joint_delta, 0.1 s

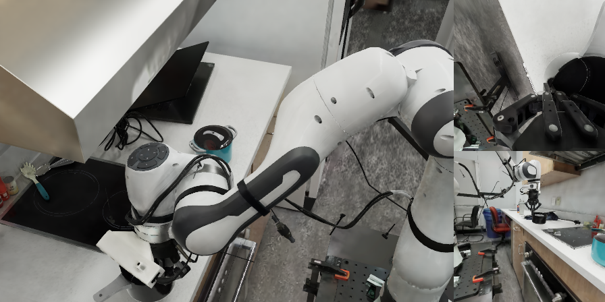R joints -18 2 38 -127 -2 129 132, 501 177 303, 0 0 -100, 93 -36 0, 3. Camera 195 696 1176, 24 -71 -66, -95 -31 0

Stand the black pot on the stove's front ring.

R480518487528486485475497
